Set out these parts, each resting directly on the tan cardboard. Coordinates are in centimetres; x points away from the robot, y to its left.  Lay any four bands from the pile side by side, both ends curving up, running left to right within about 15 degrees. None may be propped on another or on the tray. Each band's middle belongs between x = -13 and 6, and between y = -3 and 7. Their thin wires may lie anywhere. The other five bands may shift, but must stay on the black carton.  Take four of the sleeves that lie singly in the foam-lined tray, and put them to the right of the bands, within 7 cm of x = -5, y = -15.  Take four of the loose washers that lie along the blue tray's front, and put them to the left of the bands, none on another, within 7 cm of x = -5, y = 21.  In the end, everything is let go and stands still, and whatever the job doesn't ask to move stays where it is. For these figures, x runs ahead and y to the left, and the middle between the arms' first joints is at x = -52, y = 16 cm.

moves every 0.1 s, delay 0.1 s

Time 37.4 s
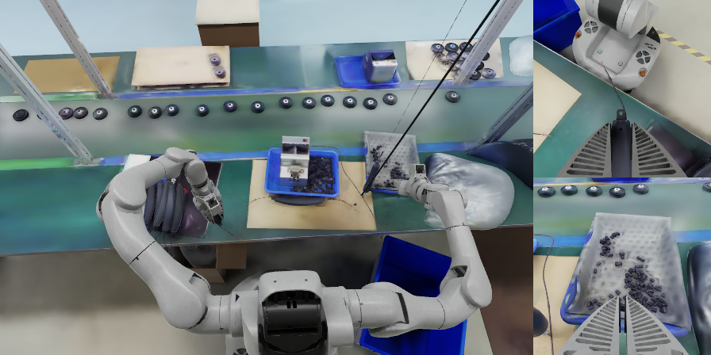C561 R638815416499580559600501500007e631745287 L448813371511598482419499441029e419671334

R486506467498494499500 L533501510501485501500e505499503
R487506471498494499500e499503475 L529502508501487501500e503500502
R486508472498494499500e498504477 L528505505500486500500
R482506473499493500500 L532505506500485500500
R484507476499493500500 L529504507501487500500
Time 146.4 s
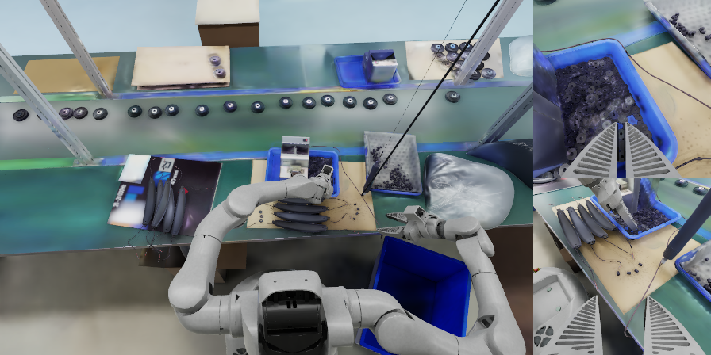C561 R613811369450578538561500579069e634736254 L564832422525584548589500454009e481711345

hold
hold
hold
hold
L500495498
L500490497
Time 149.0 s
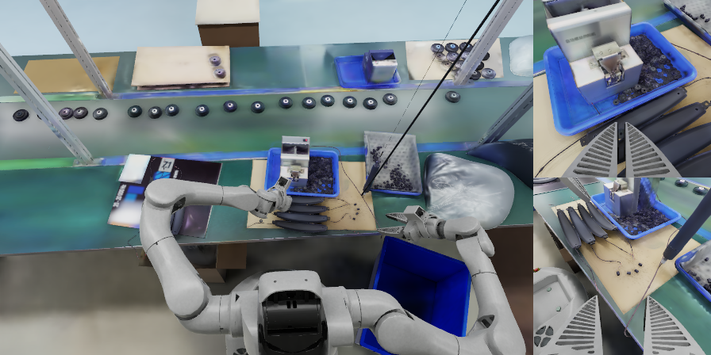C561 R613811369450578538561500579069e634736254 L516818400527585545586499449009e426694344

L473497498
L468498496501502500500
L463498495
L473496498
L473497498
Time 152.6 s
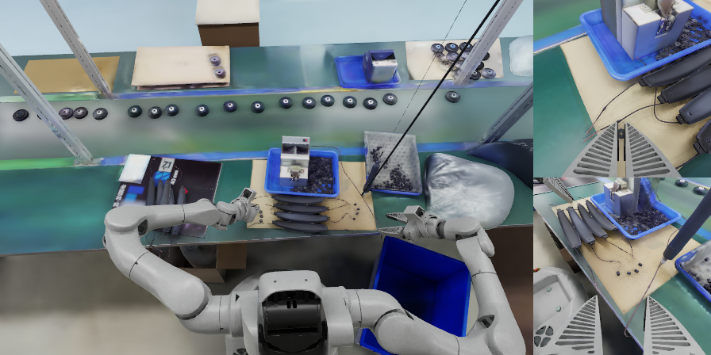C561 R613811369450578538561500579069e634736254 L487830395528585545585500447009e403699330

L502503504
L503503505
L503502504
L502502503
L502501503
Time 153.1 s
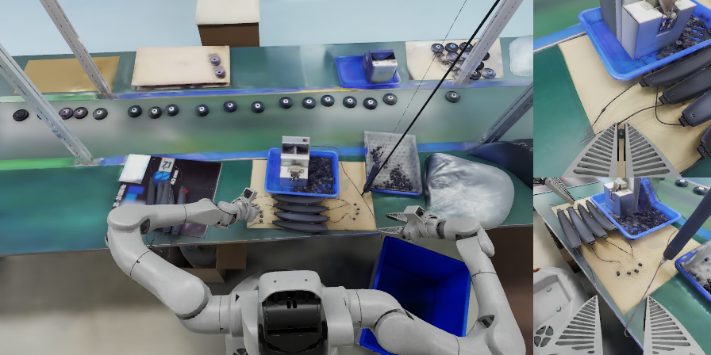C561 R613811369450578538561500579069e634736254 L487832396528585545584500447009e404700331

L502500503
L502500502
L501500502500501499514
L501500502500501499512
L499500502500500500507
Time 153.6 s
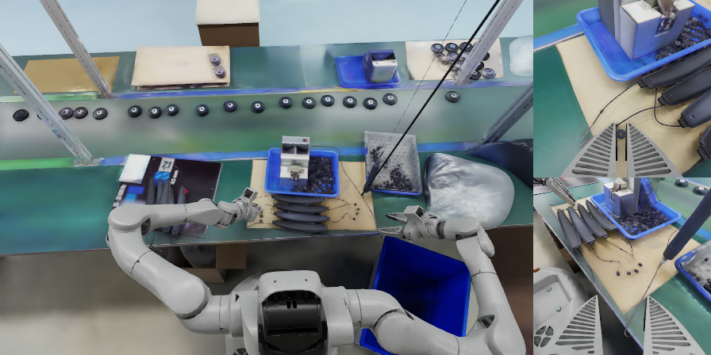C561 R613811369450578538561500579069e634736254 L488832396530584545584499446020e405700331

hold
hold
hold
hold
hold
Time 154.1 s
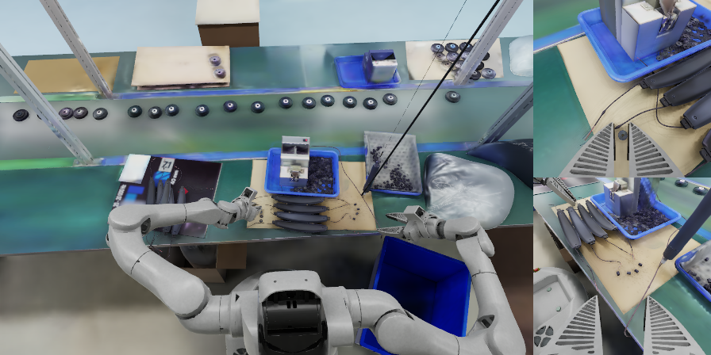C561 R613811369450578538561500579069e634736254 L488832397529584545584500446020e404700330

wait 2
L499496497
L497492495
L491482487
L486473480
L483473475500500501519
L481478474500500501520
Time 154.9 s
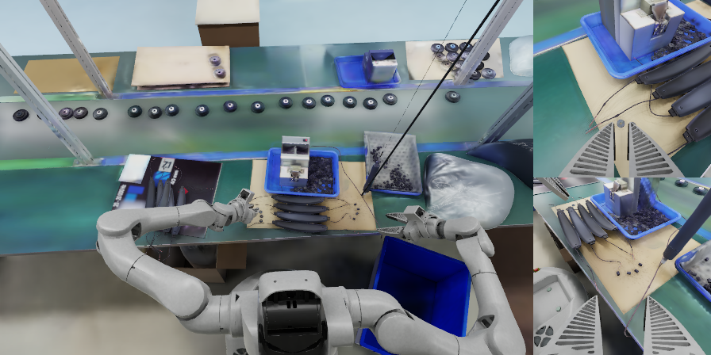C561 R613811369450578538561500579069e634736254 L484823389529585544584499446028e398696322

L483483477500500501511
L482483478500499500517
L482483477500499500516
L484484478500500501509
L491489488
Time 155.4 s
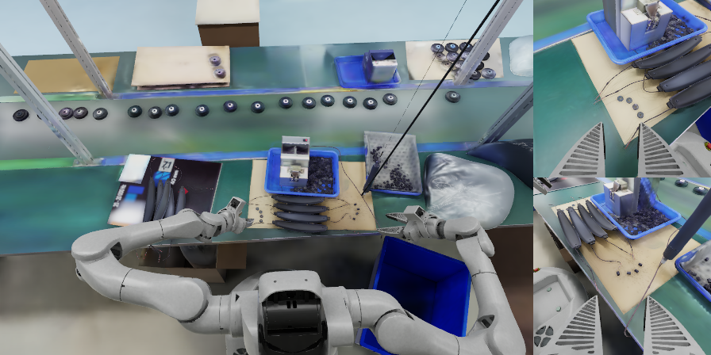C561 R613811369450578538561500579069e634736254 L476816376528586543584499446053e389694307

L492491491500500500516
L491492489500500500516
L492492488500500500510
L494494490
L495495492
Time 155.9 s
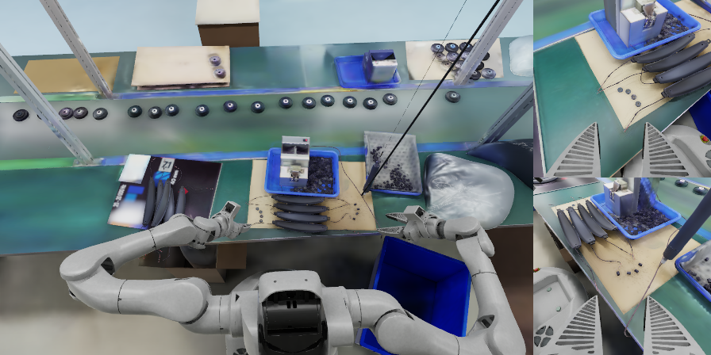C561 R613811369450578538561500579069e634736254 L472814370528586542584499446069e385694297

L496493497
L497486508504500501500
L497486510504500501500
L498491503
L498491503
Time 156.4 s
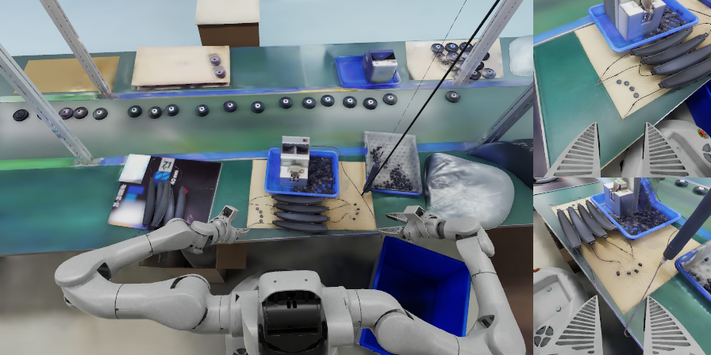C561 R613811369450578538561500579069e634736254 L471813366527587541584499446069e385692294

L498491505
L499491509
L500494508
L500498504
L500498503
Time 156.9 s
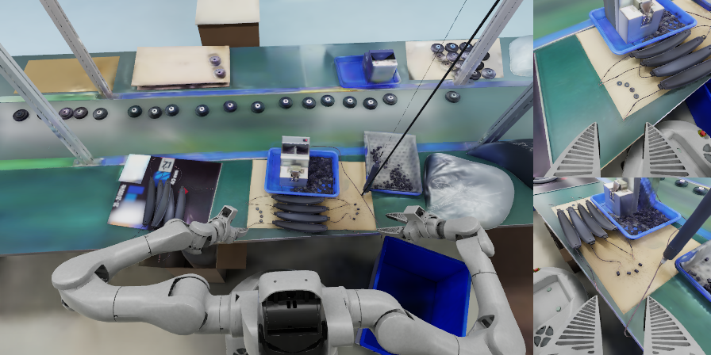C561 R613811369450578538561500579069e634736254 L470811366527586542584500446069e385690292

L500499502
L500499502
hold
hold
hold
hold
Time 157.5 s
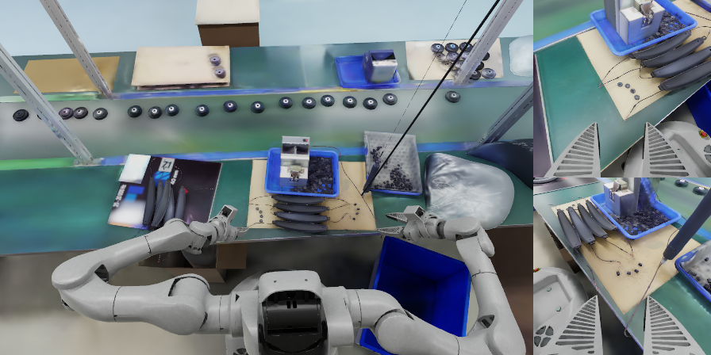C561 R613811369450578538561500579069e634736254 L470811367527586543584500446069e385690292

hold
hold
hold
hold
hold
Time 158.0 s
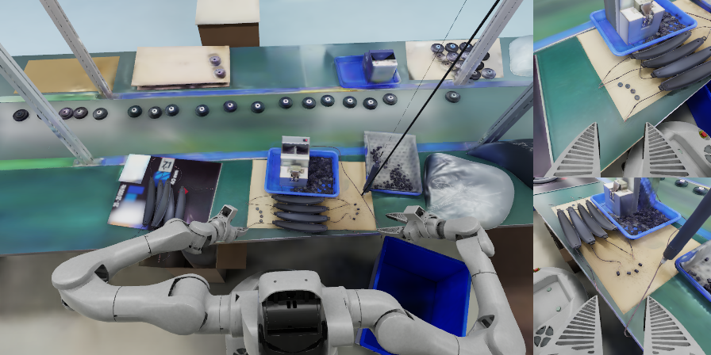C561 R613811369450578538561500579069e634736254 L470811367527586543584500446069e385690292

hold
hold
hold
hold
hold
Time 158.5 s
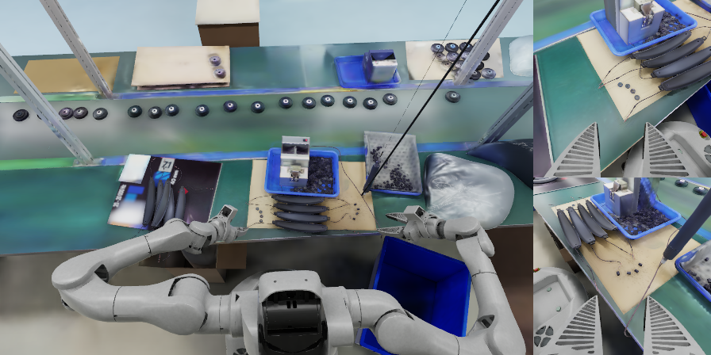C561 R613811369450578538561500579069e634736254 L470811367527586543584500446069e385690292

done
